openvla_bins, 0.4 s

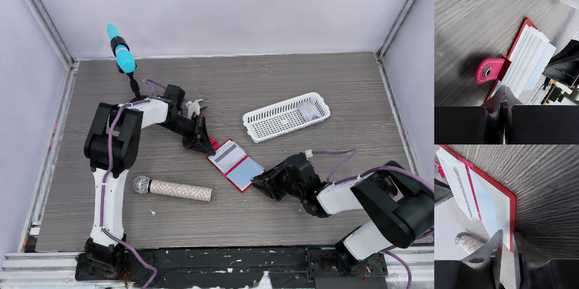R 118 108 1020, -48 -17 86, 44 79 41, 11. L -16 18 1071, 80 38 46, 59 -37 -72, 0. Camera 960, -2 -49 -87

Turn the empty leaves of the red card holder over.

128 128 128 128 128 128 34 128 128 128 128 128 128 0
